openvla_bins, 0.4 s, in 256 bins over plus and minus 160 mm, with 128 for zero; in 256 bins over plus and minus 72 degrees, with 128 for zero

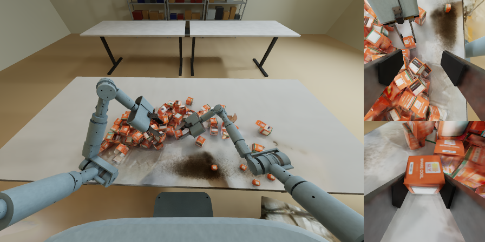R -12 94 795, -75 55 37, -27 -76 58, 49. L -123 40 618, 48 55 69, -4 80 -60, 72. Base. Camera 717, -1 -60 -80

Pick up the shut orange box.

127 131 126 128 139 148 142 128 128 128 128 128 128 204 128 128 128
